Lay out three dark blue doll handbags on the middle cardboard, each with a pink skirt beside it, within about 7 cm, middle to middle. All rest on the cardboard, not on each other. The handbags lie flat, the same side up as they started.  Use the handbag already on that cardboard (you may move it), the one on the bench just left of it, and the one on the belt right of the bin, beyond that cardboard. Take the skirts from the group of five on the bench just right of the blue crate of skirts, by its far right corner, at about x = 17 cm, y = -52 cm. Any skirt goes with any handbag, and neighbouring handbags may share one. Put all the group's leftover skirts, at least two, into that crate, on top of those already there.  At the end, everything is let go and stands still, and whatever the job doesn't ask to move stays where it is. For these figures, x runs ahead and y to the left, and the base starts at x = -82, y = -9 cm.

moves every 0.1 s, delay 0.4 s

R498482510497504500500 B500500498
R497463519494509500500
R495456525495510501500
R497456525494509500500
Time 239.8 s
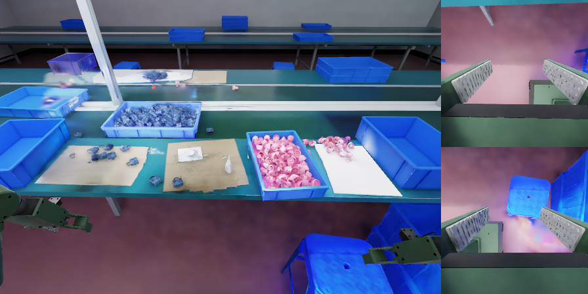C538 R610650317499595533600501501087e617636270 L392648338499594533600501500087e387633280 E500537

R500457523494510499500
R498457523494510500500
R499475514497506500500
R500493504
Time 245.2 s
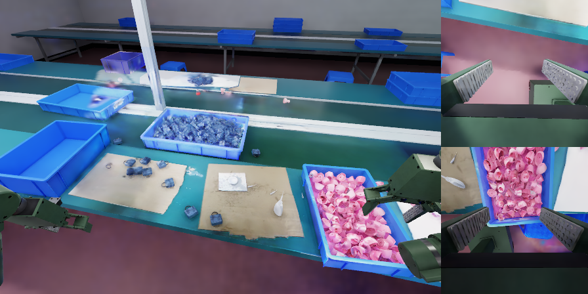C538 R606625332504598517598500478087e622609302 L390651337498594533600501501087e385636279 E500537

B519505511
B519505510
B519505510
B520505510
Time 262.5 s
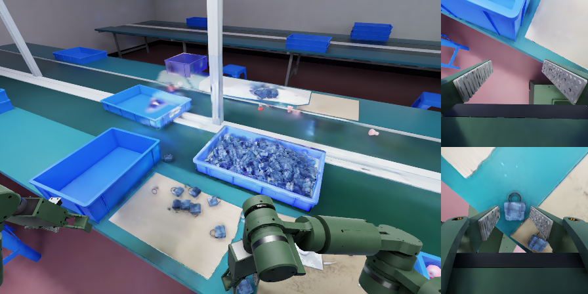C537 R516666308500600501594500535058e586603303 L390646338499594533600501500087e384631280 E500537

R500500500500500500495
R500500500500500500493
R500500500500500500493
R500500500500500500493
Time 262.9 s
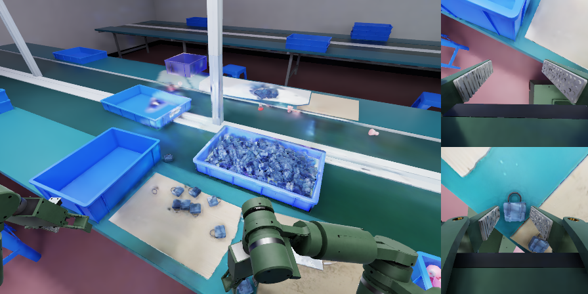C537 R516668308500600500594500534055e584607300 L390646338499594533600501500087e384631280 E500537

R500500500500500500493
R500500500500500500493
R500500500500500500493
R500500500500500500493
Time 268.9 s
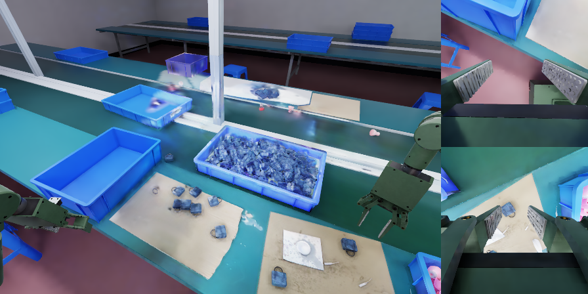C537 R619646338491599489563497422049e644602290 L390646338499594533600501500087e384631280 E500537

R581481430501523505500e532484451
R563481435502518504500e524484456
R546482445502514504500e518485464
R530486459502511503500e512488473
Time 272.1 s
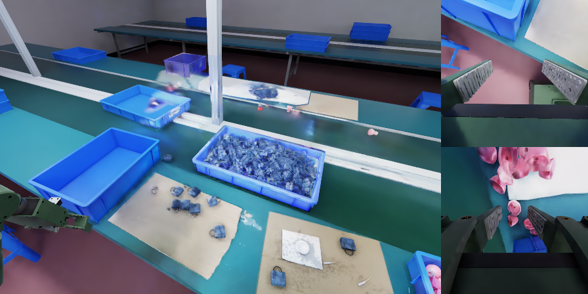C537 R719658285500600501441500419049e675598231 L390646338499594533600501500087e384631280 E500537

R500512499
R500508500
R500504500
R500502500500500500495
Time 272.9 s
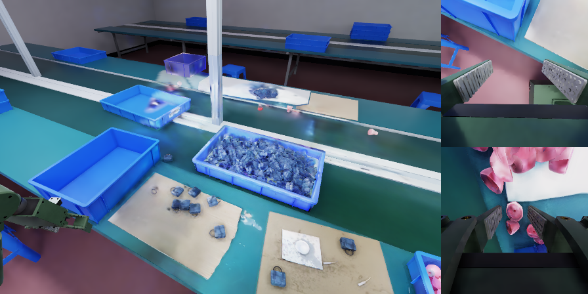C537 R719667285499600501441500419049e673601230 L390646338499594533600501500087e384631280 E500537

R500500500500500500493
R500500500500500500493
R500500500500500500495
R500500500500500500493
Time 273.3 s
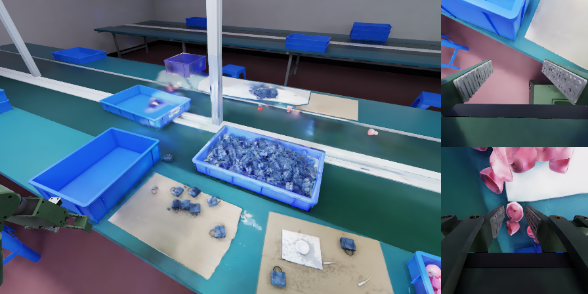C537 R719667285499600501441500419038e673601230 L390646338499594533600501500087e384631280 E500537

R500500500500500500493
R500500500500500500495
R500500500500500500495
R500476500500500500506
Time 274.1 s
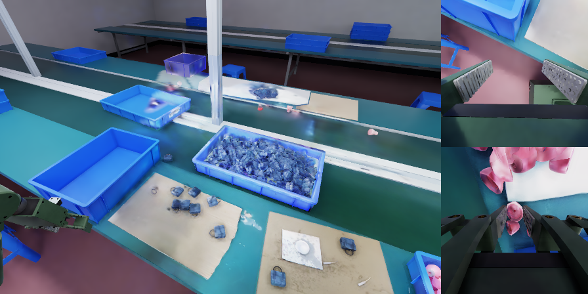C537 R718665285499600501441500419030e674600231 L390646338499594533600501500087e384631280 E500537

R476460526501496500500
R476460525501496500500
R476459526501497500500
R487477516
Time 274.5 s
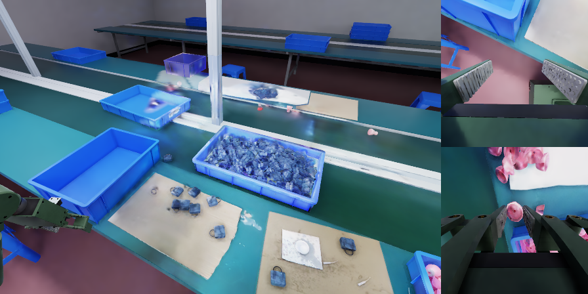C537 R712646290500600500444500417030e676594237 L390646338499594533600501500087e384631280 E500537

R497494506
hold
hold
hold
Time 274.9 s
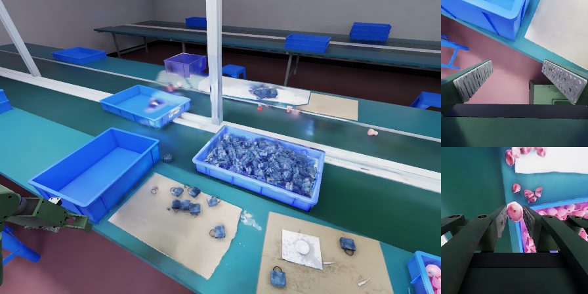C537 R702630300500600500449500414030e676590249 L390646338499594533600501500087e384631280 E500537

R496501505500499499500e499501502
R485505518500497498500e496504510
R469512534499494498500e492507519
R451517547499492498500e488509528
R430521556500488497500e482513535
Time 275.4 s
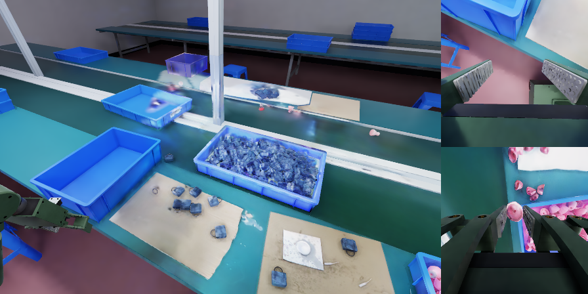C537 R702629301500600500449500414030e676590251 L390646338499594533600501500087e384631280 E500537

R409524558501485497500e476514540
R388526554502483498500e470514544
R374525541502481499500e465512545
R362524522502479500500e459510545
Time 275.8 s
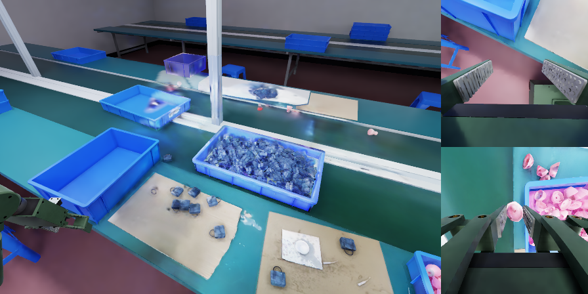C537 R685635318503600500458501409030e671593260 L390646338499594533600501500087e384631280 E500537

R358523500501478502500e455509543
R359522477500476502500e450506541
R371520456499477502500e449504536
R390518441498478502500e449502530
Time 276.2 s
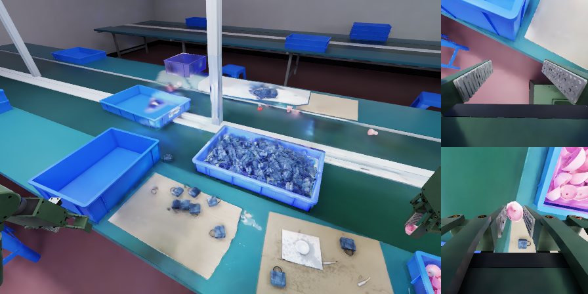C537 R634646339505600504482505402030e658598279 L390646338499594533600501500087e384631280 E500537

R413515433498480501500e452500524
R435513433498483500500e457498519
R457510442497487500500e465497513
R473507454498489499500e473498509
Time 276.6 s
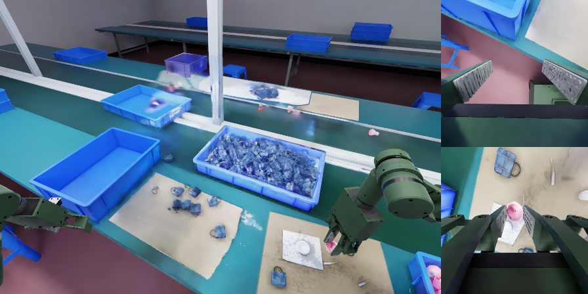C537 R576656326500600504516504401030e637601296 L390646338499594533600501500087e384631280 E500537

R487504474499494499500e484499505
R496501491e495499502
hold
hold
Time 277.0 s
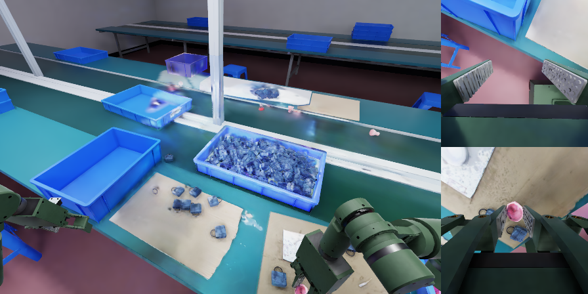C537 R551661300500600501537501407030e621600303 L390646338499594533600501500087e384631280 E500537

hold
hold
R500506500
R500512500
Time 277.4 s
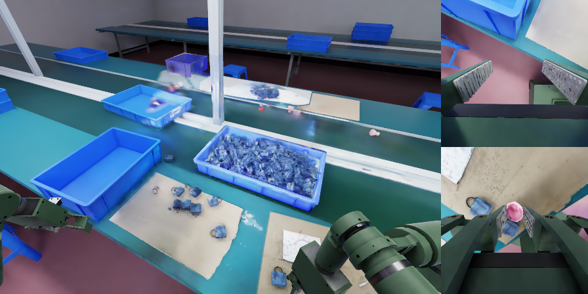C537 R549662296500600500541500409030e618600304 L390646338499594533600501500087e384631280 E500537

R501508499e496522488
R501504499e493525487
R498504497
R499502499500500500521
R500500500500500500521e498504497
R500500500500500500516
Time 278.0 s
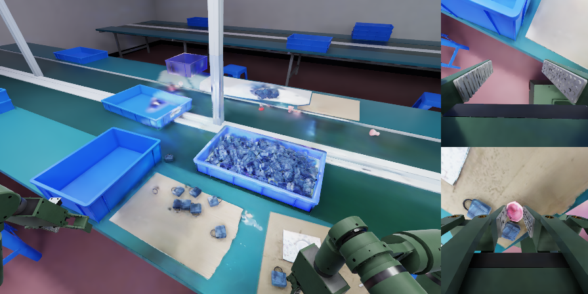C537 R549665296500600500540500409030e617605302 L390646338499594533600501500087e384631280 E500537

hold
hold
hold
hold
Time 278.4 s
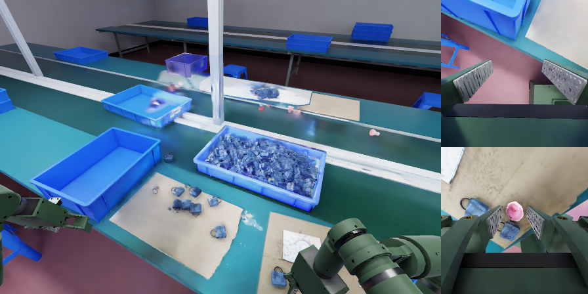C537 R549665296500600500540500408046e616608300 L390646338499594533600501500087e384631280 E500537

R500476500
R500453500
R498469501e484496506
R498493502e492507497
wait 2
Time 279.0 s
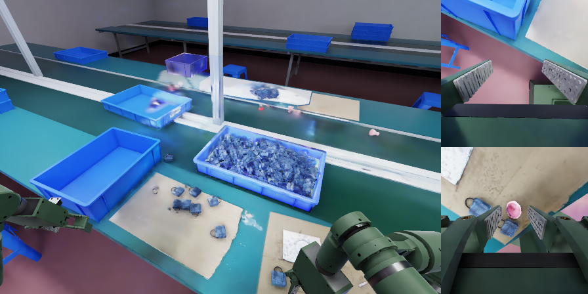C537 R549659295501600500540499409049e614607301 L390646338499594533600501500087e384631280 E500537

hold
R502500505500502500500e503500499
R509500518499508500500e512501497
R521500535499515501500e523502495
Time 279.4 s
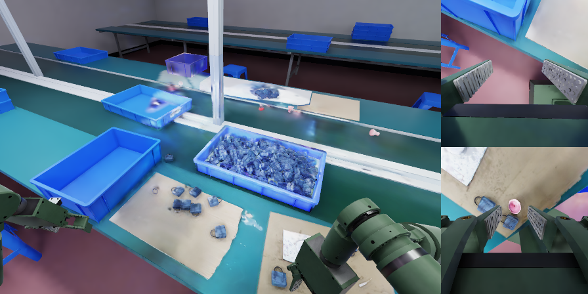C537 R549654295500600500540500409049e612606302 L390646338499594533600501500087e384631280 E500537

R536501550499523501500e534502491
R555501559498529500500e541501487
R578501565498535500500e548499482
R600501562498539500500e553498476
R621500550498540499500e554495471
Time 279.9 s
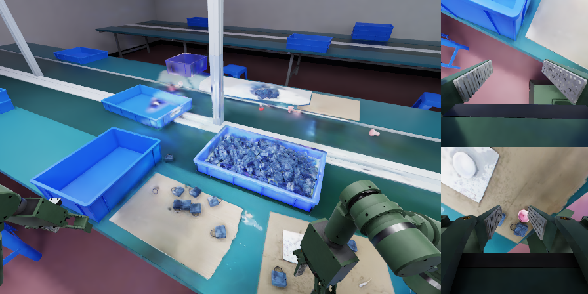C537 R556654307499600499524499403049e619606300 L390646338499594533600501500087e384631280 E500537

R640498533497542499500e555492465
R648495510497542500500e552490460
R653492487498543500500e549487455
R647489464498541500500e544485453
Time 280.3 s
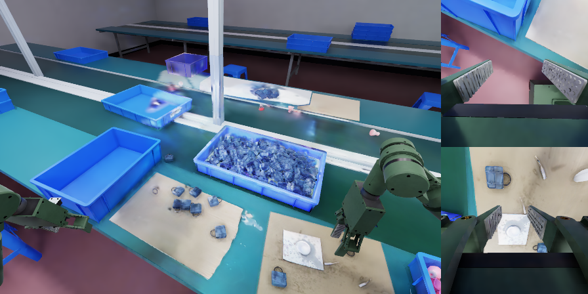C537 R593654333498600497471497404049e639605291 L390646338499594533600501500087e384631280 E500537

R631487446498537501500e537483454
R613486435499533502500e531482455
R595486430500530503500e526482457
R571487434501525503500e519484463
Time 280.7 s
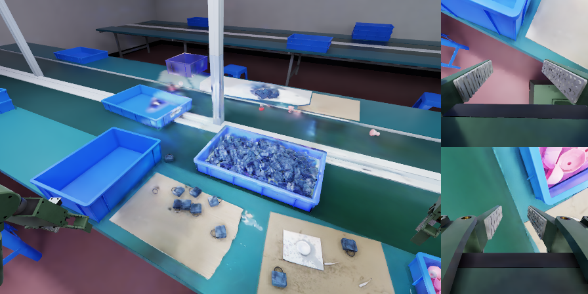C537 R658651334496600495419494441049e661601274 L390646338499594533600501500087e384631280 E500537

R553488441501520502500e514486469
R533491458500513502500e509489479
R518494475500508501500e505492488
R506498492501503500500e501498495
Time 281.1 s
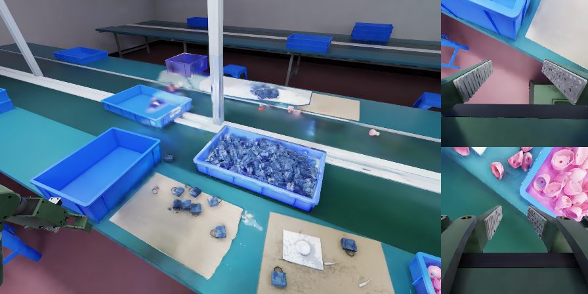C537 R704646306490600498402490486049e673593256 L390646338499594533600501500087e384631280 E500537

R501500498
hold
hold
hold
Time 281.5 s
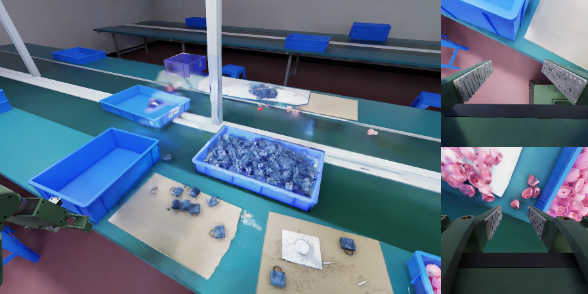C537 R716642291488599501401488503049e677589247 L390646338499594533600501500087e384631280 E500537

R500506500499501500500
R499512500499502500500
R498514500500502500500
R498514499500502500500
R498509499
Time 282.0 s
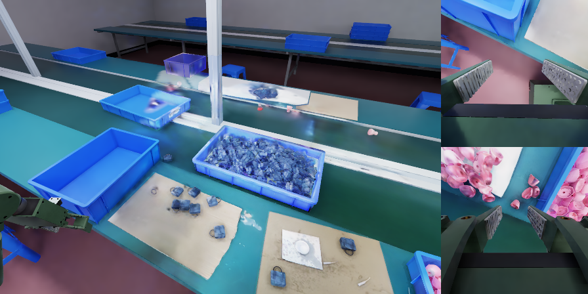C537 R716643290488599501401488504049e677590246 L390646338499594533600501500087e384631280 E500537

R498509500500502501500
R499512500500503500500
R498513499
R498514499499502500500
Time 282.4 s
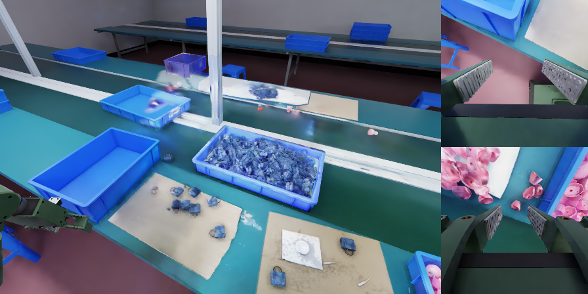C537 R716648290488599501401488506049e676593244 L390646338499594533600501500087e384631280 E500537

R499509500
R499508500
R498512500
R498514500
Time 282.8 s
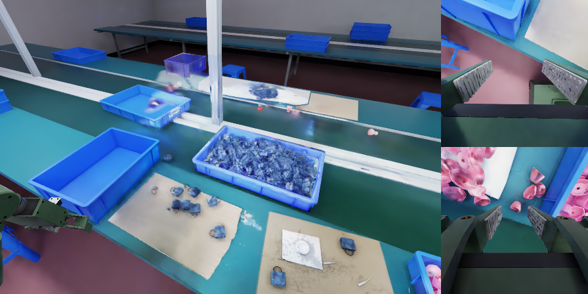C537 R715653290488599501401488509049e676595243 L390646338499594533600501500087e384631280 E500537

R498514499
R498514499
R498513500
R498513500
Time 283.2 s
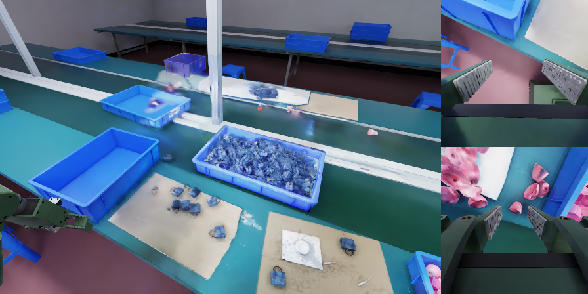C537 R715658290488599501401488510049e675597242 L390646338499594533600501500087e384631280 E500537

R498513499
R499508499
R499504500
R500502500500500500495
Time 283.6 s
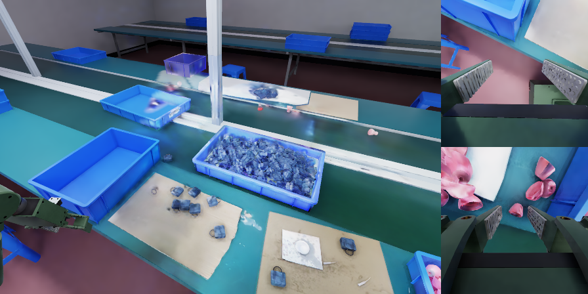C537 R714664290488599501401488510049e674600241 L390646338499594533600501500087e384631280 E500537

R500501500500500500495
R500500500500500500493
R500500500500500500493
R500500500500500500493
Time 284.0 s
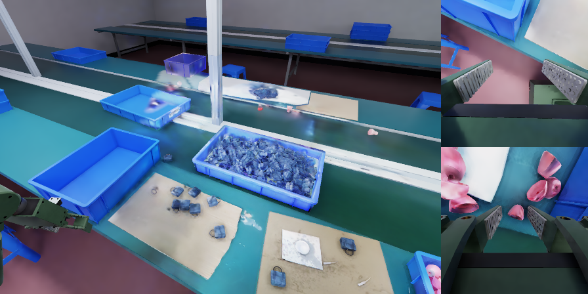C537 R713667290488599501401488510049e673601240 L390646338499594533600501500087e384631280 E500537

R500500500500500500493
R500500500500500500493
R500500500500500500493
R500500500500500500493
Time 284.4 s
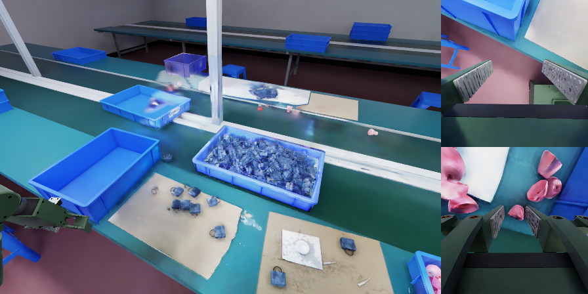C537 R713667290488599501401488510040e673601240 L390646338499594533600501500087e384631280 E500537

R500499500500500500493
R500499500500500500493
R500500500500500500493
R500500500500500500495
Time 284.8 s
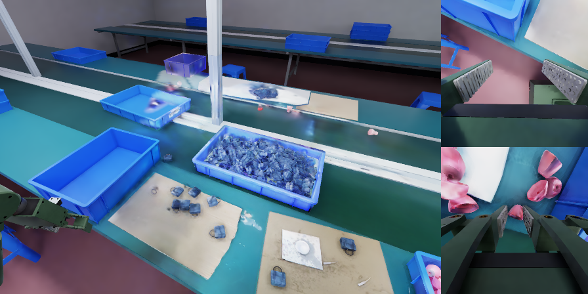C537 R713667290488599501401488510028e673601240 L390646338499594533600501500087e384631280 E500537

R500500500500500500495
R503476500500500500506
R506452500
R508445501
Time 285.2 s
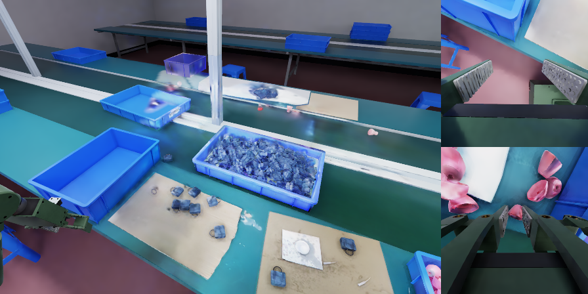C537 R713667290488599501401488510025e673601240 L390646338499594533600501500087e384631280 E500537

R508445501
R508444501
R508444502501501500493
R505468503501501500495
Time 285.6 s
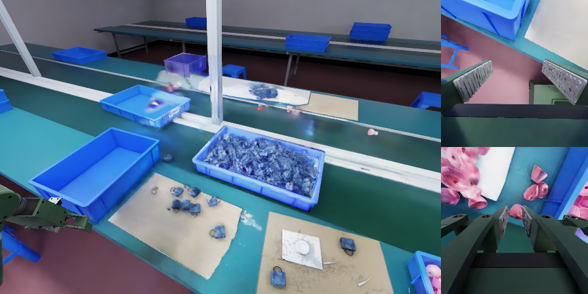C537 R715657290488599500401488510025e675597242 L390646338499594533600501500087e384631280 E500537

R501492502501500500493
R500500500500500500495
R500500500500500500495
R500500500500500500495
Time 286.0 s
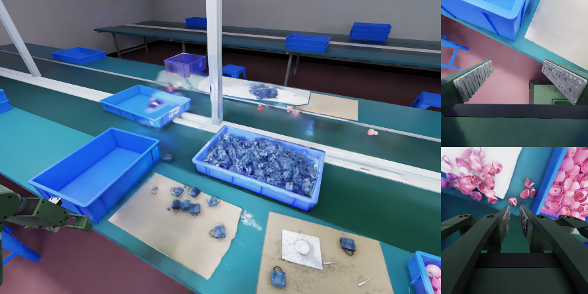C537 R718632290488599500401488511015e678584251 L390646338499594533600501500087e384631280 E500537

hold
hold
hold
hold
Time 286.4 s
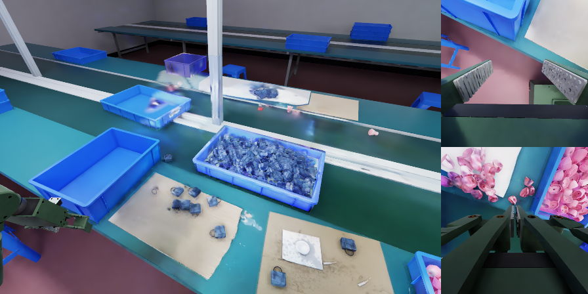C537 R718631290488599501401488511004e678583252 L390646338499594533600501500087e384631280 E500537

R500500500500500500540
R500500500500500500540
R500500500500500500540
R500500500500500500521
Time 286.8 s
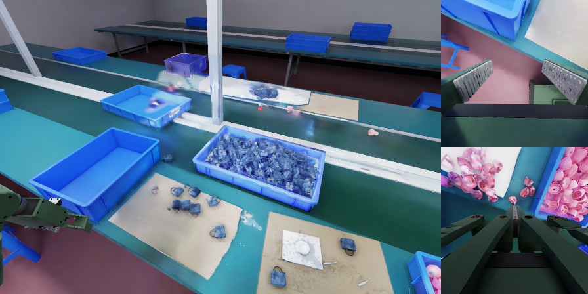C537 R718631290488599501401488511000e678583252 L390646338499594533600501500087e384631280 E500537

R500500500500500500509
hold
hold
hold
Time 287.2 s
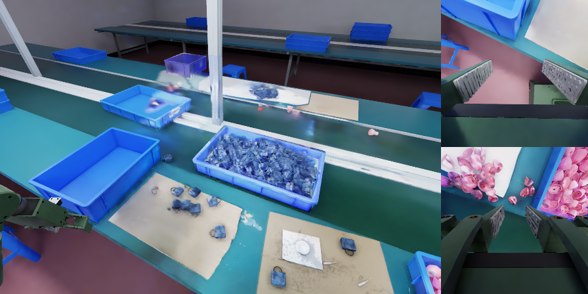C537 R718631290488599501401488511044e678583252 L390646338499594533600501500087e384631280 E500537

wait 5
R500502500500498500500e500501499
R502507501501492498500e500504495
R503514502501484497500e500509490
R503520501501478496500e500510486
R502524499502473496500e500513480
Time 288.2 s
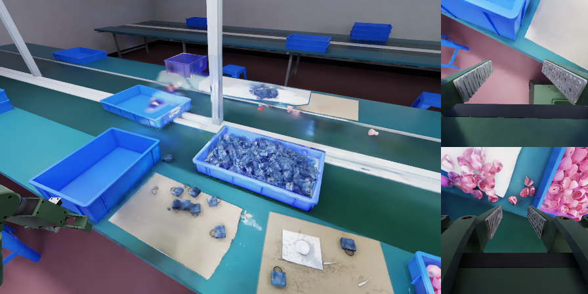C537 R718632290488599500401488510048e678584252 L390646338499594533600501500087e384631280 E500537

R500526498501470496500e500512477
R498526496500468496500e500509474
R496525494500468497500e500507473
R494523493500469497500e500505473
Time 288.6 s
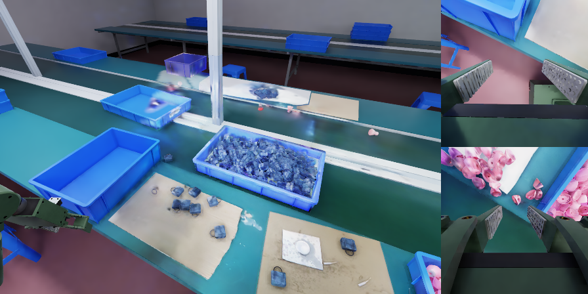C537 R719638291493600501402493482048e678587247 L390646338499594533600501500087e384631280 E500537

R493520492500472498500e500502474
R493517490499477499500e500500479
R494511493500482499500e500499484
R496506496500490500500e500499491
